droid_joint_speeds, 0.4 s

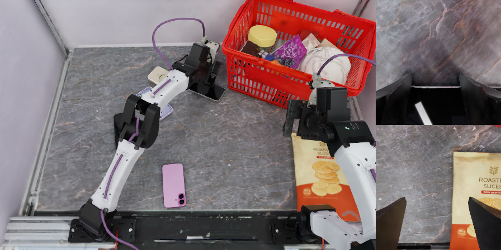R joints 3 58 55 -47 1 9, 259 -284 183, 64 3 -77, -7 -99 -9, 83. L joints -30 156 137 -24 -3 -1, 586 -17 19, 66 -32 -68, -45 -89 -1, 62. Camera -163 13 957, 49 3 -87, 1 -100 -3

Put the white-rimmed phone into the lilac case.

[0.00, 0.00, 0.00, 0.00, 0.00, 0.00, 0.00, -0.04, -0.24, -0.32, -0.09, -0.02, -0.03, 0.30]
